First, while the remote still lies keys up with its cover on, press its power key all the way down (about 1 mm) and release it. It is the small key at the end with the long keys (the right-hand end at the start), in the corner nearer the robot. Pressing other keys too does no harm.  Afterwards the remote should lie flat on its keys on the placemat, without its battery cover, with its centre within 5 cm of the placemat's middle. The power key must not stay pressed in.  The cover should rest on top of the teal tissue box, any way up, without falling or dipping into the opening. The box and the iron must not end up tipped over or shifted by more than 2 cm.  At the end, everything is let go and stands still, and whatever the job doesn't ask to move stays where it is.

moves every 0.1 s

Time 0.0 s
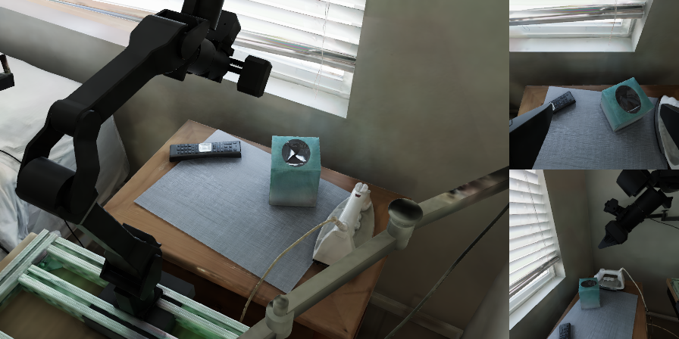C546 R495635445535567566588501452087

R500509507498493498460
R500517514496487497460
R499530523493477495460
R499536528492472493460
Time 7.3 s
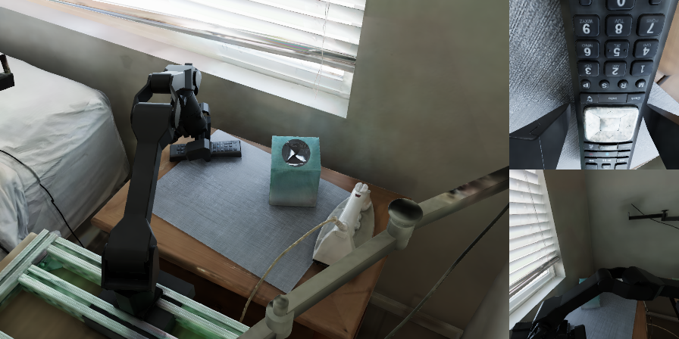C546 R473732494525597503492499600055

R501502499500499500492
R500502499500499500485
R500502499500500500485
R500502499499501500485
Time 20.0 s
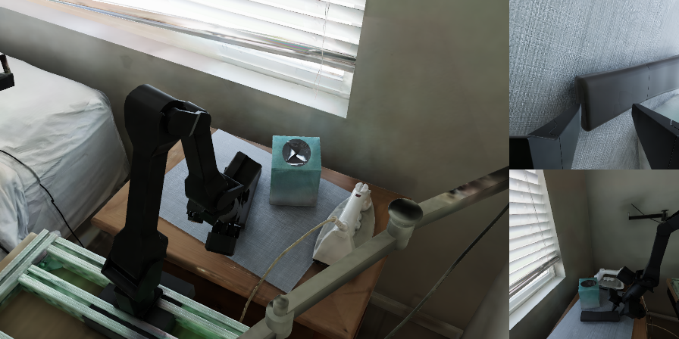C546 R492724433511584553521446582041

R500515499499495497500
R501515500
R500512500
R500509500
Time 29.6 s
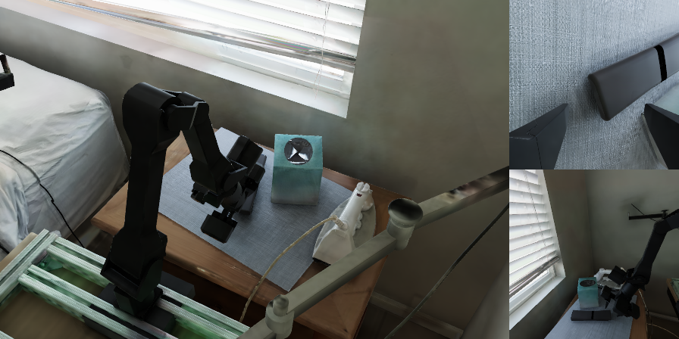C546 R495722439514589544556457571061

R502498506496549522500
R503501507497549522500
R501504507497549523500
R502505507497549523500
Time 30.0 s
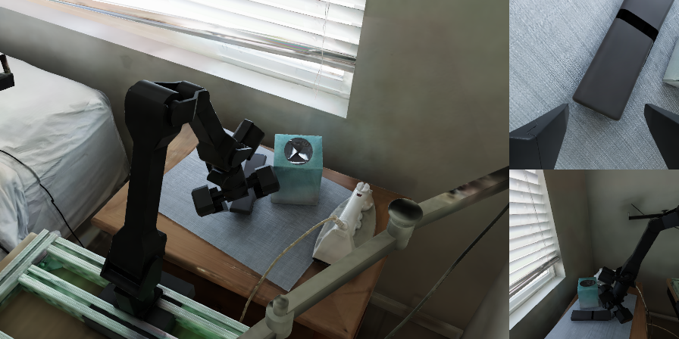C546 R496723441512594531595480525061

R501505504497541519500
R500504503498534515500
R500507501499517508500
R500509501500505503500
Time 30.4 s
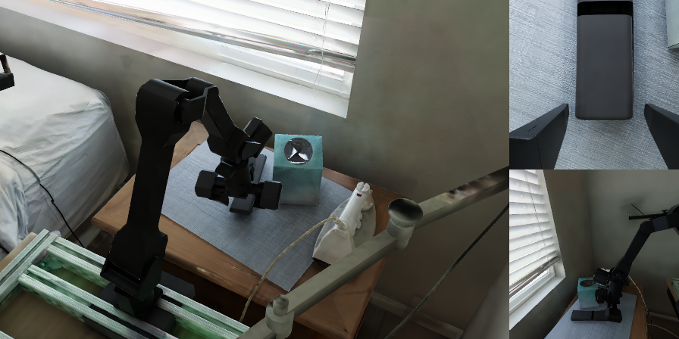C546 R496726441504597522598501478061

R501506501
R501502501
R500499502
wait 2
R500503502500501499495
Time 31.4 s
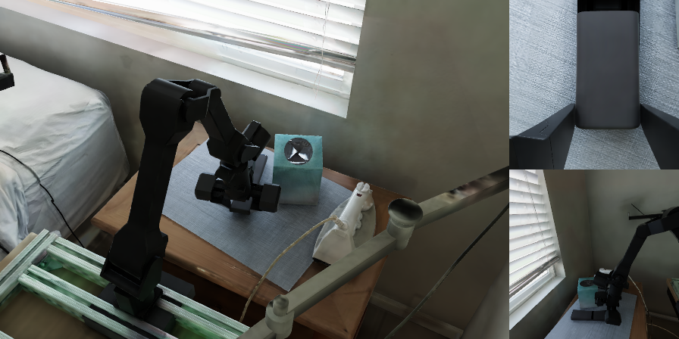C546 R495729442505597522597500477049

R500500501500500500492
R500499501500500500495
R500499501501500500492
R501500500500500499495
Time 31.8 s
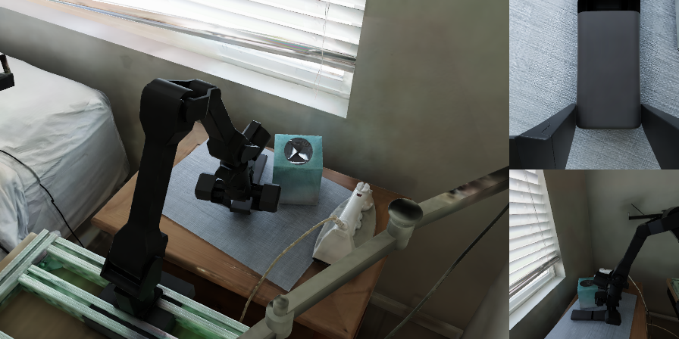C546 R495729442505597523597501477048

R500500500500500500495
R501490499500500500506
R500482498
R501461499500507500500
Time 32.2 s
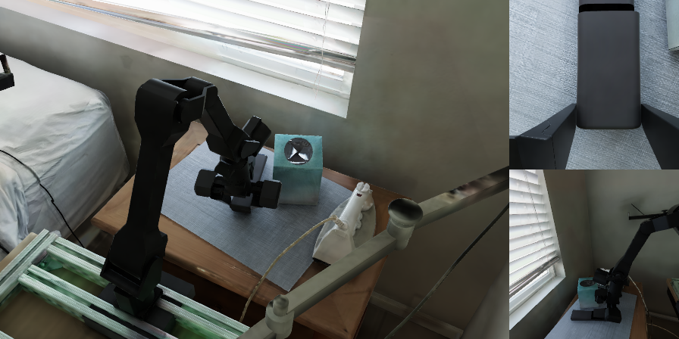C546 R496723442505597523597500476047

R503444499500515500500
R510436503500526500500
R515439505500532500500
R521449510500536500500
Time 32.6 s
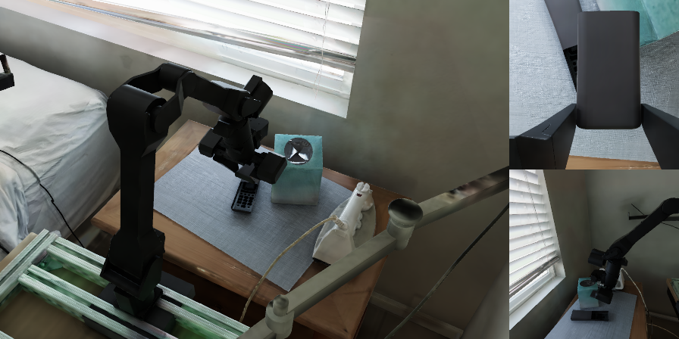C546 R500700444513597519582500443048

R526459513500537499500
R530474516500538499500
R532486517500538500500
R531497516500534501500
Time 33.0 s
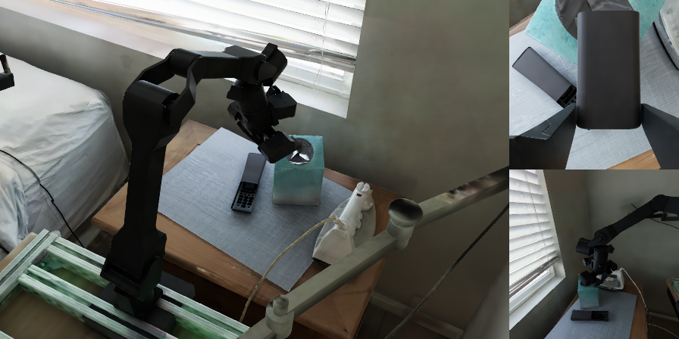C546 R512690450522597509543498410048

R528502515500529500500
R520506510500521500500
R514506507500514500500
R506503504500507500500
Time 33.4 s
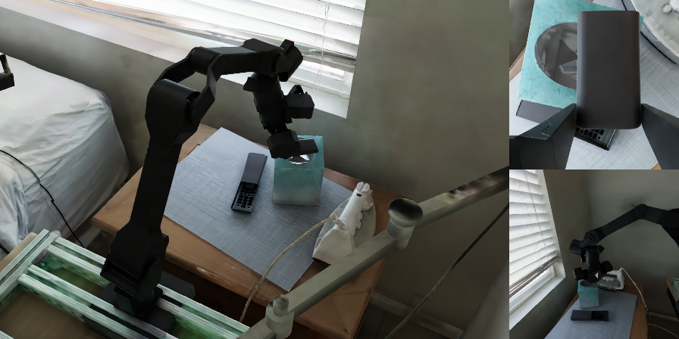C546 R520692454523597502517498402048

R503501501
hold
hold
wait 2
R505508504500504500500
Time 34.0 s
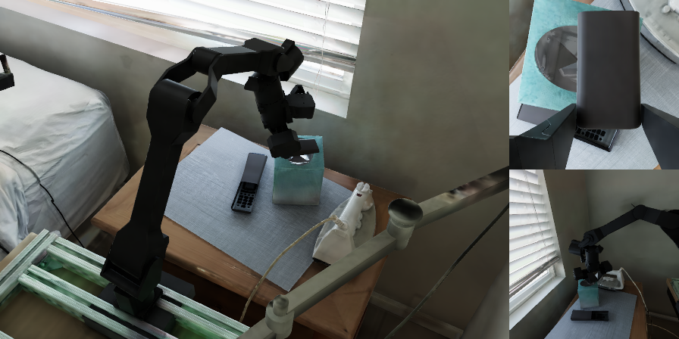C546 R520693454524597501516498401048

R510517508500507500500
R507517506500506500500
R502514502
R500509500
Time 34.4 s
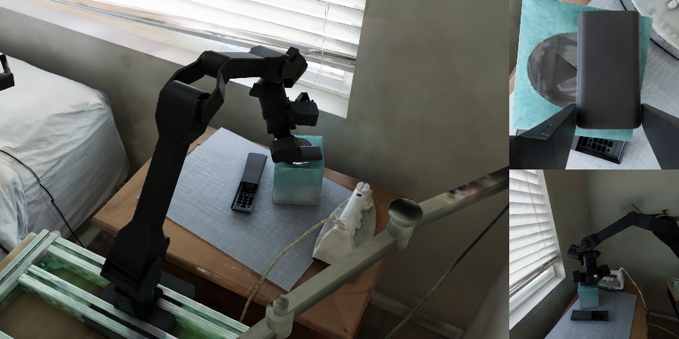C546 R523699456524597499509497400048

R500506500
R500503500
hold
hold
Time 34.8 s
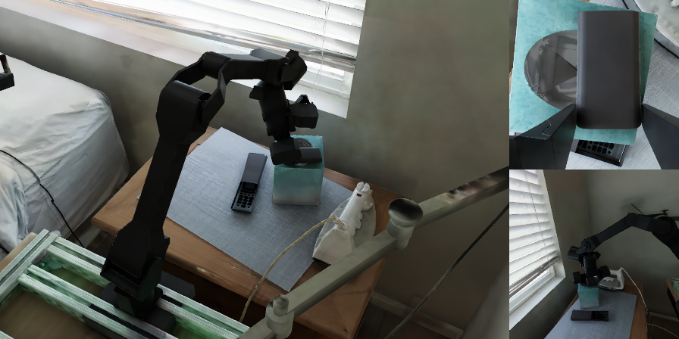C546 R523700456524597499509497400048

hold
hold
R499500500500500500518
R499500501500500500518
R500500499500500500510
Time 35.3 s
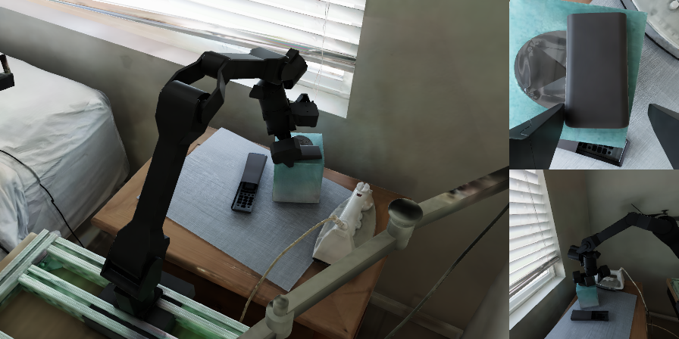C546 R523699456524597500509498400066

hold
R499502500
hold
hold
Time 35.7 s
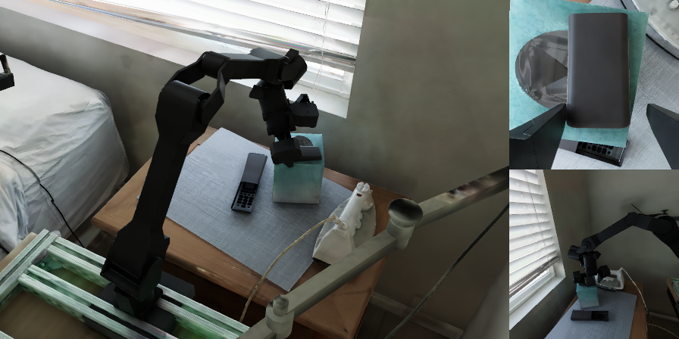C546 R523699456524597500509497400065

R500491500
R500481500
R496467494
R492458489
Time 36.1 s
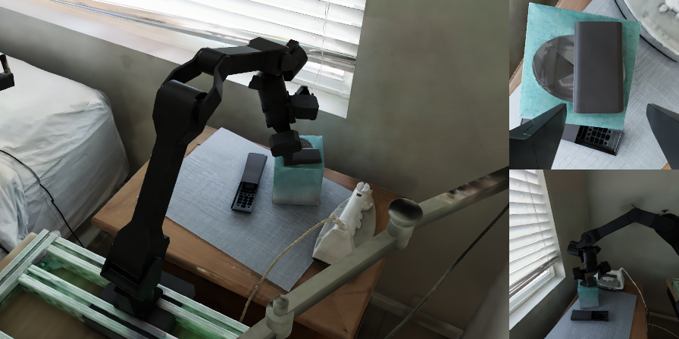C546 R522693455523597499509497400065

R486464482
R483475477
R489488484
R497495495
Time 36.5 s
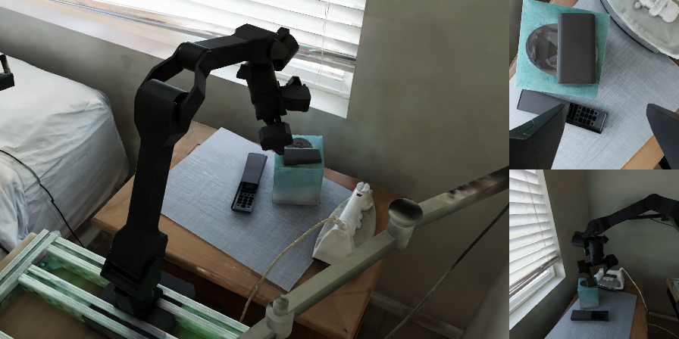C546 R517682448524597499510497401065

hold
hold
R500498501
hold
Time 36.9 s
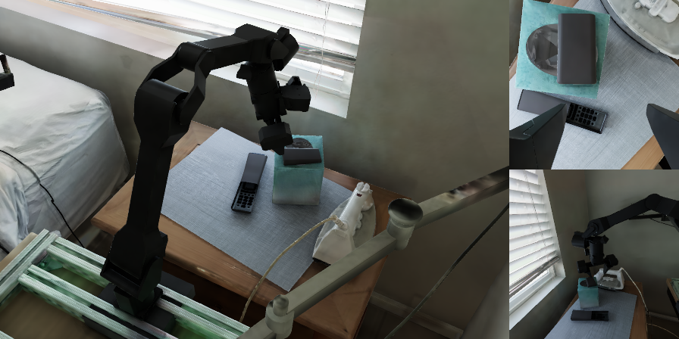C546 R517682448524597499509497400065

hold
hold
hold
hold
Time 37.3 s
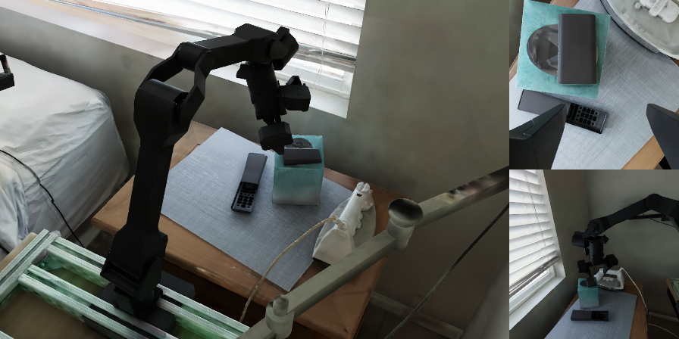C546 R517682448524597500509497400065

hold
hold
hold
hold
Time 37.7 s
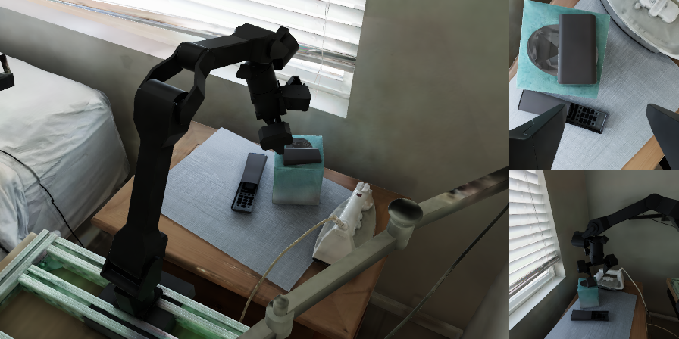C546 R517682448524597500509497400065

done
